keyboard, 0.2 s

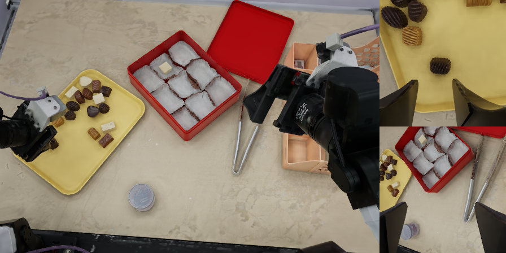R 154 545 274, -28 56 78, 90 43 2, 87. L -353 749 281, 30 85 44, 67 15 -73, 46. Camera 808, 1 92 39, 100 -1 0

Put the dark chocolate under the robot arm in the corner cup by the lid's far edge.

L> f5 k1
